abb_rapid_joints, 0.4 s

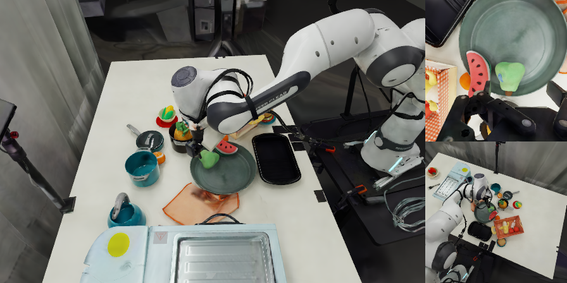R joints 4 42 -14 -76 2 108 46, 681 -108 130, -19 -11 -97, 79 57 -23, 88. Camera 813 492 843, -16 -65 -74, -97 24 0
MoveAbsJ [3.6,42.2,-14.0,-76.4,1.6,107.9,45.7], vmax, fine, tool0;
g_MoveTo 88.2;

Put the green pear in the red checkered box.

MoveAbsJ [4.6,43.9,-15.1,-74.2,0.7,106.8,47.0], vmax, fine, tool0;
g_MoveTo 87.9;
